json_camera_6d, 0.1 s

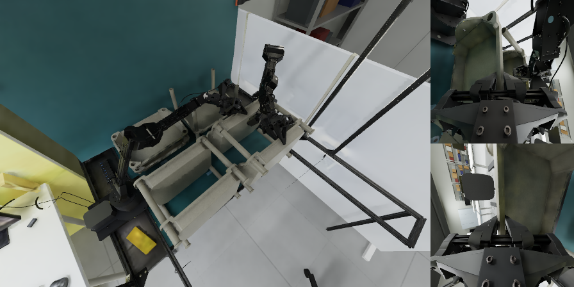R 289 -5 687, 33 94 -5, -32 16 93, 10. L 144 -149 788, 90 24 36, 39 -5 -92, 15. Camera 867, 0 -56 -83
{"right": {"position": [0.289, -0.005, 0.687], "rotation": [-0.890, 0.291, -0.352, -0.316, 0.162, 0.935], "gripper": 0.010}, "left": {"position": [0.144, -0.149, 0.788], "rotation": [0.205, -0.968, 0.143, 0.386, -0.054, -0.921], "gripper": 0.015}}

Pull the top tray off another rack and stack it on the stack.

{"right": {"position": [0.289, -0.005, 0.687], "rotation": [-0.890, 0.291, -0.352, -0.316, 0.162, 0.935], "gripper": 0.000}, "left": {"position": [0.150, -0.141, 0.782], "rotation": [0.218, -0.964, 0.151, 0.379, -0.059, -0.923], "gripper": 0.000}}
